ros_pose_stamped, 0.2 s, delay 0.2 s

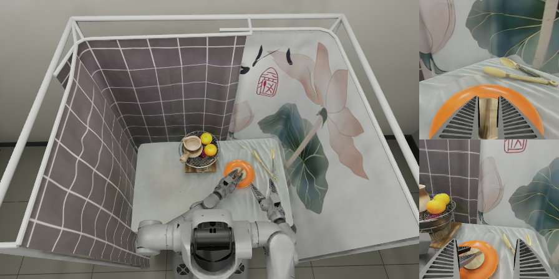R 311 -284 247, 92 16 -34, 18 -98 1, 98. L 445 -194 61, 70 -61 -37, -66 -75 0, 32. Camera -129 17 1517, 49 -2 -87, -3 -100 0
right_pose: {position: {x: 0.3108, y: -0.2837, z: 0.2475}, orientation: {x: -0.817, y: -0.074, z: -0.570, w: 0.048}}
right_gripper: {position: 0.0984}
left_pose: {position: {x: 0.4455, y: -0.1936, z: 0.0608}, orientation: {x: 0.773, y: -0.291, z: 0.528, w: 0.198}}
left_gripper: {position: 0.0317}

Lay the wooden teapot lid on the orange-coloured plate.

right_pose: {position: {x: 0.3087, y: -0.2851, z: 0.2459}, orientation: {x: -0.816, y: -0.073, z: -0.572, w: 0.049}}
right_gripper: {position: 0.0993}
left_pose: {position: {x: 0.4293, y: -0.1792, z: 0.0871}, orientation: {x: 0.776, y: -0.291, z: 0.524, w: 0.196}}
left_gripper: {position: 0.0408}
